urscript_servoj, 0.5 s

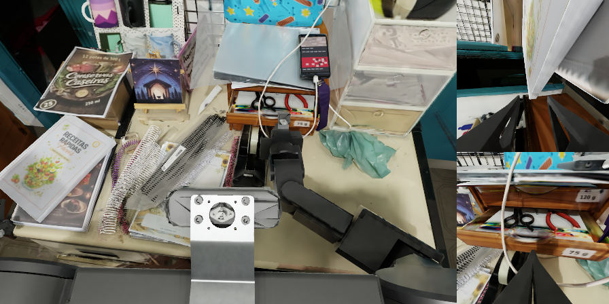R joints -23 21 58 -98 -27 -53 23, 493 -103 153, 95 5 -32, 5 -100 -1, 0. L joints 0 -46 10 29 -42 24 55, 327 671 56, 97 -7 -21, -22 -5 -98, 46. Camera -4 -17 841, 52 5 -85, 3 -100 -4
servoj([-0.4000, 0.3652, 1.0040, -1.7189, -0.4652, -0.9299, 0.4093]) # right
rq_move(255) # right
servoj([-0.0024, -0.8008, 0.1782, 0.5001, -0.7270, 0.4106, 0.9518]) # left
rq_move(139) # left

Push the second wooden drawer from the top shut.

servoj([-0.4743, 0.3315, 0.9237, -1.5694, -0.5219, -0.8180, 0.3806]) # right
servoj([0.0451, -0.7805, 0.1592, 0.4630, -0.7383, 0.4145, 0.9504]) # left
rq_move(140) # left
